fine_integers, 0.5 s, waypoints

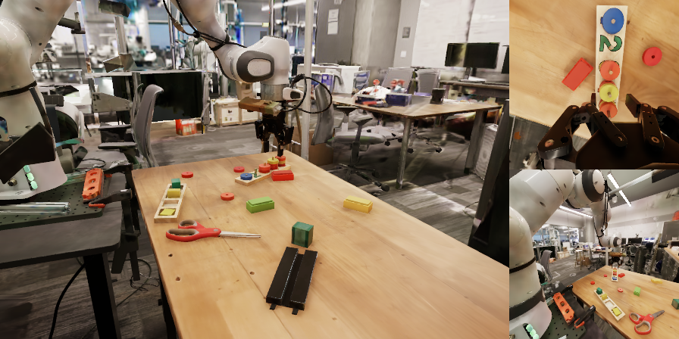R 661 81 70, 0 0 -100, -55 84 0, 50. Camera 329 -934 389, 24 91 -34, 97 -26 0
66104,8125,6953,8958,-30071,-43,5006

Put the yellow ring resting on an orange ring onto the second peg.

66061,8240,4781,9094,-30028,-43,4929
